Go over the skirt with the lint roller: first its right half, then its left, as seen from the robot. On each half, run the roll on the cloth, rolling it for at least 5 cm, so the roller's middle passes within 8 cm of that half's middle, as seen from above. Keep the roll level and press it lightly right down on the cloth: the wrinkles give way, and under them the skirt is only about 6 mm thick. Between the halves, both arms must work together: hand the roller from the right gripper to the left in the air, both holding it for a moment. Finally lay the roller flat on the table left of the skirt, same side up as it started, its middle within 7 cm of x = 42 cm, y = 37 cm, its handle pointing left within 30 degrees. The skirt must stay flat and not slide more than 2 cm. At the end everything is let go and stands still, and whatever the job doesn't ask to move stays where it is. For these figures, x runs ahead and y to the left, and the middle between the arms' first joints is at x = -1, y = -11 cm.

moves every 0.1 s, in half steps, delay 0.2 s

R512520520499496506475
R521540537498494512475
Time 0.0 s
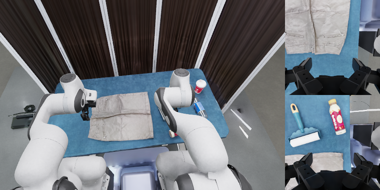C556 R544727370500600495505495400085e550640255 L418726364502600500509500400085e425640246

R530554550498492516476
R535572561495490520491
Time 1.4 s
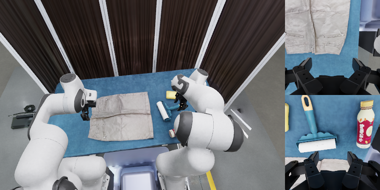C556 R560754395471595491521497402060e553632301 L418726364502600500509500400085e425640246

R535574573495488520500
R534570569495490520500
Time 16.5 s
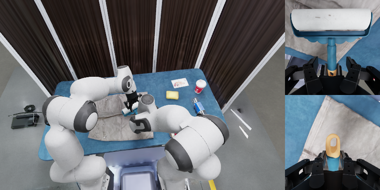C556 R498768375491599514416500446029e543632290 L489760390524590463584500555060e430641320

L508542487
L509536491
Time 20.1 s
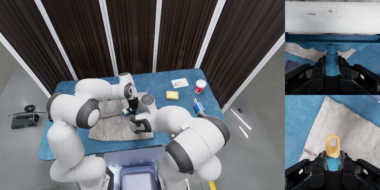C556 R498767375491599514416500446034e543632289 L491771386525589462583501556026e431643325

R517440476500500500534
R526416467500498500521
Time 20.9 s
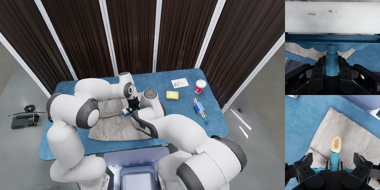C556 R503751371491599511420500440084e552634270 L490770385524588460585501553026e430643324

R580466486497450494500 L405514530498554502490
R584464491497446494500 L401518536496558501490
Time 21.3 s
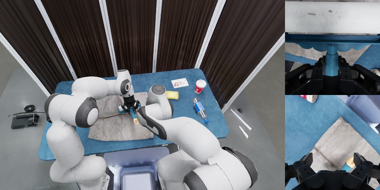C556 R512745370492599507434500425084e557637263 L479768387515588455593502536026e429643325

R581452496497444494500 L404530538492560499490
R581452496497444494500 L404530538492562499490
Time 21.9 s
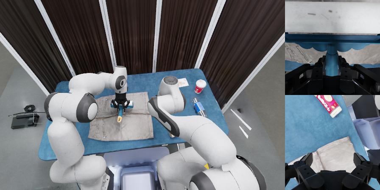C556 R531735371496600499472498404084e562639259 L456769392492586450599503490026e426647330

R571460495497450496500 L400526538492560501490
R563464494497454496500 L401526536492562501490
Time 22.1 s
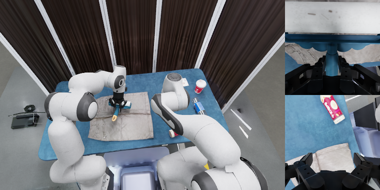C556 R536732371498600497485496401084e563640259 L449769394485585450597503476026e425647332

R543476491498468498500 L403534536492560501490
R525486491500480498500 L405542534490560501490
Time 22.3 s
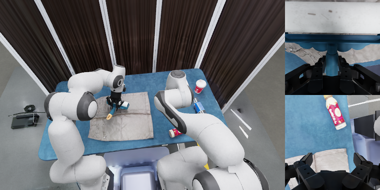C556 R541729371499600495497495400084e564640259 L442769396478585452593503463026e425648332

R511492489502490500500 L430568527492544501490
R505496489502492500500 L455592520494530499490
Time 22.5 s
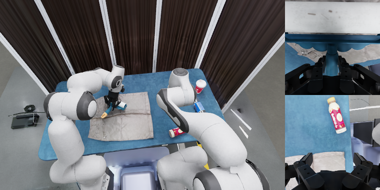C556 R543728371500600495501495400084e565640259 L437770397473584453589503454026e424648333

R505498489502494500500 L476598515496518499490
R505498489502494500500 L486592512498514500490
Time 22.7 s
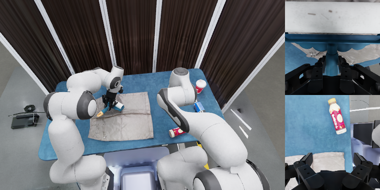C556 R544728372500600495502495400084e565640259 L432772398468583455584502446026e424649334

R505498489 L478572495498512500490
R503500490 L470554484500512500490
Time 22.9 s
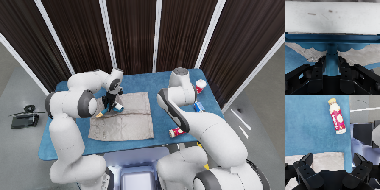C556 R544727371500600495503495400084e565640259 L431777399468583455583502444026e423651336

R503502492 L457538470500510502490
R503504494 L451528459502510502490
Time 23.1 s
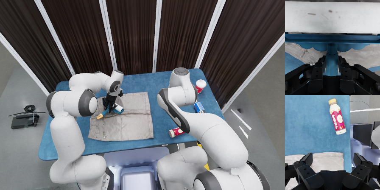C556 R544727371500600495505495400084e565641258 L430782398468583454582500443026e423653338

R501504496 L444520450502510500490
R500504500 L441516444502510500490
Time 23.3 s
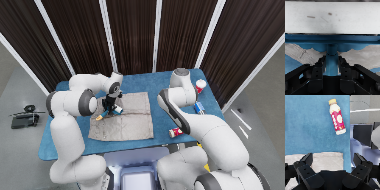C556 R544727370500600495505495400084e565641257 L429784396468582454582500443026e422653338

L439512440502510500490
R499500504 L439510440502512500490
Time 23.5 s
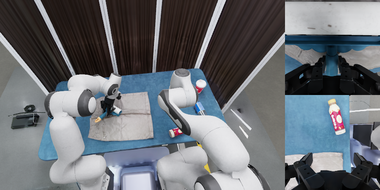C556 R544727370500600495505495400084e565641256 L426785393468582453583501444026e422652337

R499500506 L443510440502512500490
R499500506 L443510440502512500490
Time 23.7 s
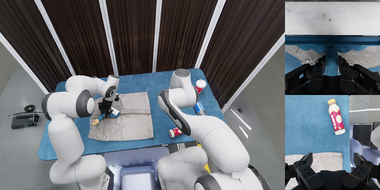C556 R544727369500600495505495400084e565641256 L423785389468582453583501444026e421650334

R499500506 L445510441502512500490
R499500506 L445510441502512500490
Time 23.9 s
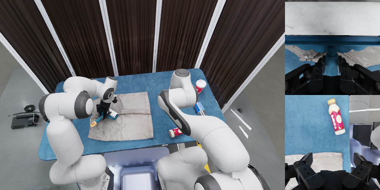C556 R544727369500600495505495400084e565641256 L419785384468582453583501444026e420647331

R499500506 L445510441502512500490
R499500504 L445510441502512500490
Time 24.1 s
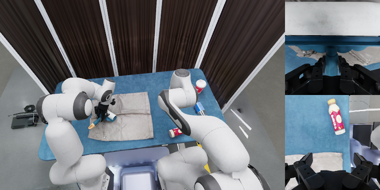C556 R544727369500600495505495400084e565641256 L417785381467582453583501444026e420646329

L449492445502512498490
L452476449504512499490
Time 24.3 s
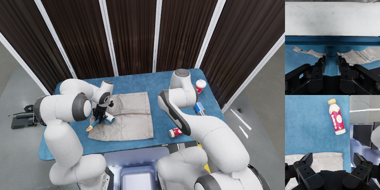C556 R544727370500600496505496400084e565641256 L413785376467582453583501444026e419644326

L442454466504520499490
L432440481506528497490
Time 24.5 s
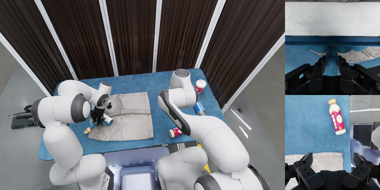C556 R544727370500600496505496400084e565641256 L410784372467582453583500444026e419642323

L440448492506526497490
L427468505507534495490
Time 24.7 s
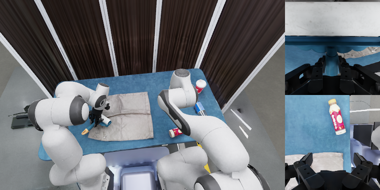C556 R544727370500600496505496400084e565641256 L407782370467582454582500442026e419640320

L416490511507540495490
L413506515505542495490
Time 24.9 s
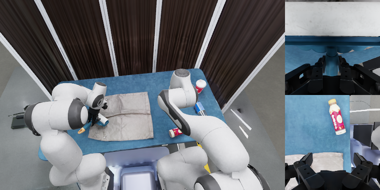C556 R544727370500600496505496400084e565641256 L403777370466583456579500439026e420638315

L409514517503544492490
L405514520503548492490
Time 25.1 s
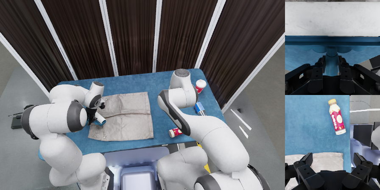C556 R544727370500600496505496400084e565641256 L396775372462585462572501431026e419637312

L413512519503546492490
L411510521503546492490
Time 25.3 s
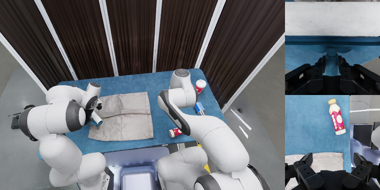C556 R544727370500600496505496400084e565641256 L389776374461585466566500425026e418637312

L411510521505548493490
L417508520505546493490
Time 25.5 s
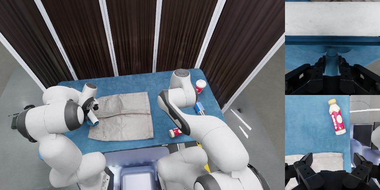C556 R544727370500600496505496400084e565641256 L383777375460587470559500419026e416637311

L415508519503546492490
L413508521503548492490
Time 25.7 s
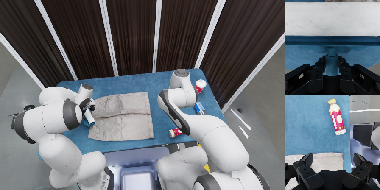C556 R544727370500600496505496400084e565641257 L377777377459587475553500415026e415637311

L421510520503546492490
L421524522503546492490
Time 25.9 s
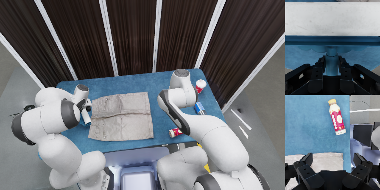C556 R544727370500600496505496400084e565641257 L369777379458589481543501410026e413637310

L427538521501544494490
L437546520501540494490
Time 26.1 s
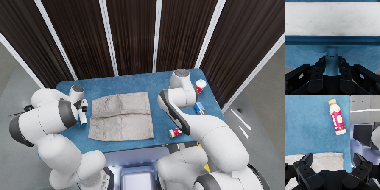C556 R544727370500600496505496400084e565641257 L363776380458590486535502406026e411637310

L461562517499530494490
L480570518497522496490
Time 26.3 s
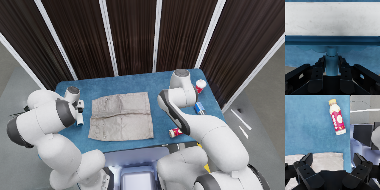C556 R544727370500600496505496400084e565641257 L359776381458590490529503404026e410637310

L492570517496518498490
L498566518498516498490
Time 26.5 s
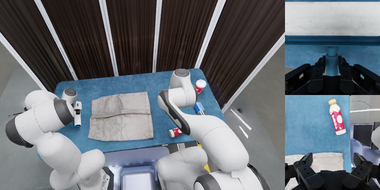C556 R544727370500600496505496400084e565641257 L355780380458591492524503403026e407638312

L498558518498512498490
L496546516500510500490
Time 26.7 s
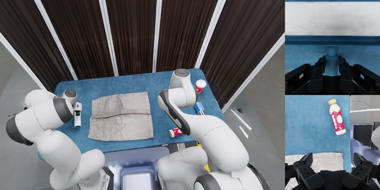C556 R544727370500600496505496400084e565641257 L355783381458591492521502402026e405640314

L496542514500508500490
L498540514500508500490
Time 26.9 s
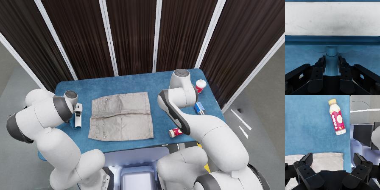C556 R544727370500600496505496400084e565641257 L355785381459591492521501402026e404641316

L500542512500508500490
L500544512500510500490
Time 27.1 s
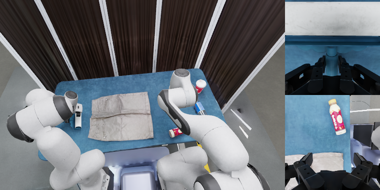C556 R544727370500600496505496400084e565641257 L355786381459591492521501402026e404641317

L500542512500510500490
L502536512500508498490
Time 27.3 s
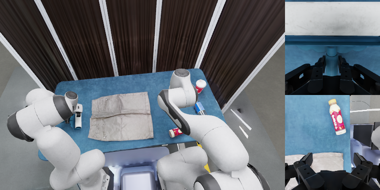C556 R544727370500600496505496400084e565641257 L355787381458591492521502402026e403642318

L502532512500508498490
L502528512500508500490
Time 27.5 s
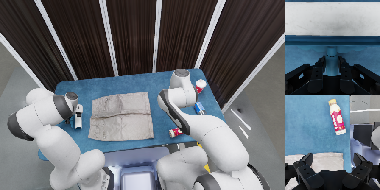C556 R544727370500600496505496400084e565641257 L355789381458591492521502402026e403642318

L502526512500508500490
L503524510500508500490
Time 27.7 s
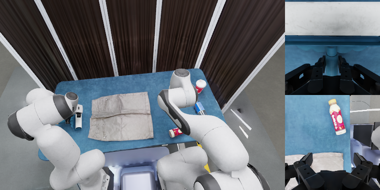C556 R544727370500600496505496400084e565641257 L354789381459591493521502402026e403643319

L503524510498508498490
L501518506
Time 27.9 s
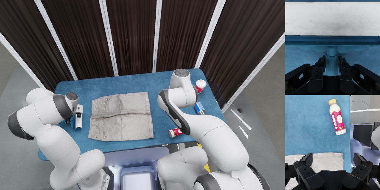C556 R544727370500600496505496400084e565641257 L355790382458591493520502402026e402643320

L499510504
L498504502
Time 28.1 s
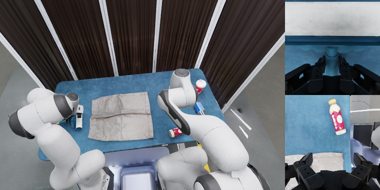C556 R544727370500600496505496400084e565641257 L355791382459591494519502402026e402644321

hold
hold
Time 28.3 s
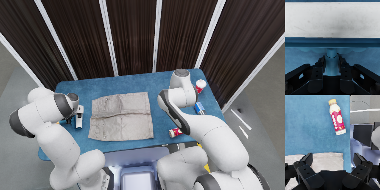C556 R544727370500600496505496400084e565641257 L355792383459591494518501402026e401644322

hold
hold
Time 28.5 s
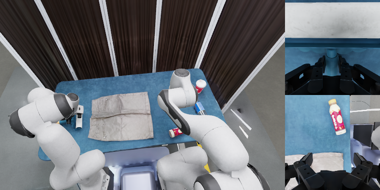C556 R544727370500600496505496400084e565641257 L355792383459591494518501402026e401645322

hold
hold
hold
